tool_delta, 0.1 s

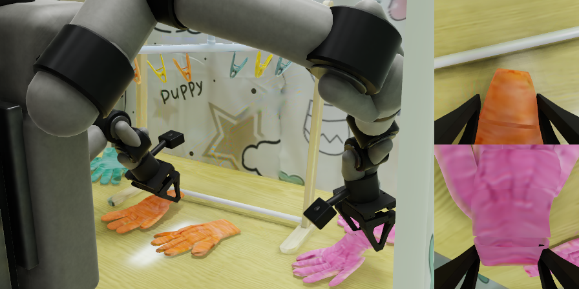R 274 476 867, 22 97 8, -35 1 94, 54. L -110 495 1101, 40 80 44, 74 0 -68, 54. Camera 532, 0 33 95, 100 0 0

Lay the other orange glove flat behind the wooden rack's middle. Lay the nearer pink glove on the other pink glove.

R469515497495495485496 L538501497498507503496
